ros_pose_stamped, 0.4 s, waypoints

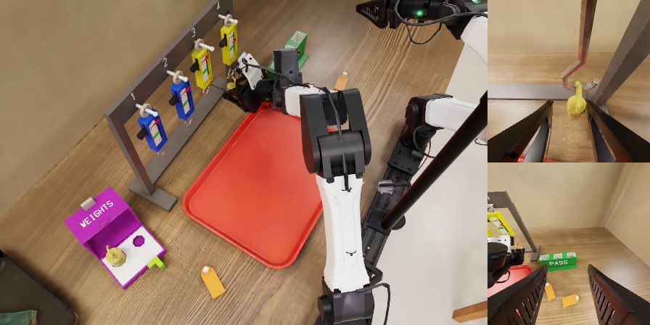R 244 -367 277, 93 -12 -34, -12 -99 1, 57. L 470 -126 81, 91 6 -41, 5 -100 -3, 47. Camera 110 415 794, 26 -44 -86, -86 -51 0
right_pose: {position: {x: 0.2445, y: -0.3672, z: 0.2769}, orientation: {x: 0.818, y: -0.048, z: 0.572, w: 0.038}}
right_gripper: {position: 0.0573}
left_pose: {position: {x: 0.4702, y: -0.1264, z: 0.0812}, orientation: {x: -0.839, y: -0.015, z: -0.543, w: 0.026}}
left_gripper: {position: 0.0471}

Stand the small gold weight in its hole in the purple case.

right_pose: {position: {x: 0.2445, y: -0.3671, z: 0.2768}, orientation: {x: 0.818, y: -0.047, z: 0.572, w: 0.038}}
right_gripper: {position: 0.0575}
left_pose: {position: {x: 0.4731, y: -0.1351, z: 0.0805}, orientation: {x: -0.841, y: -0.017, z: -0.541, w: 0.011}}
